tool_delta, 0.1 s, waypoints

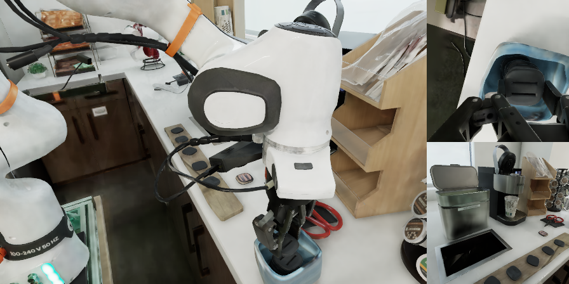R 90 387 318, -2 100 0, 77 1 64, 43. Camera 478, -4 49 87, 100 9 0

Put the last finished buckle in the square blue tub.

R495504525499499500513
